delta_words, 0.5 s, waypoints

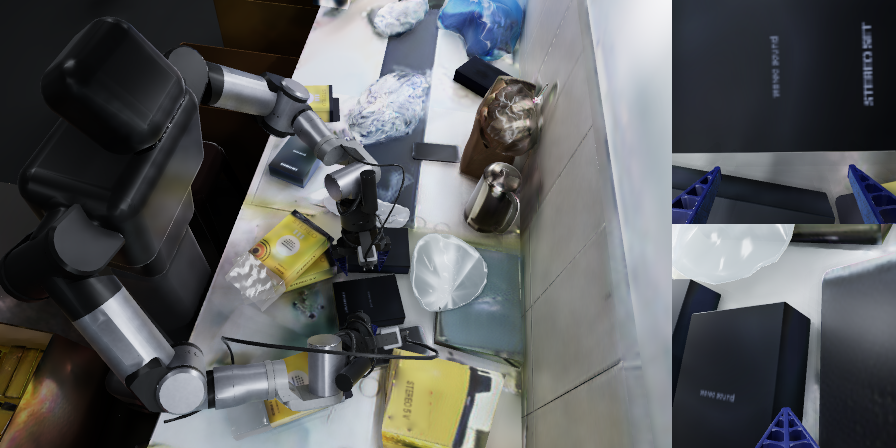R 96 1089 410, 47 67 58, 25 53 -81, 0. L 71 1085 567, 11 91 -41, -99 5 -14, 85. Camera 1159, 0 84 55, 100 0 0

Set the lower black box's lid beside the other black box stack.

R right 0 tipaway 0 L right 1 down 3 away 5 tipaway 1 open 1
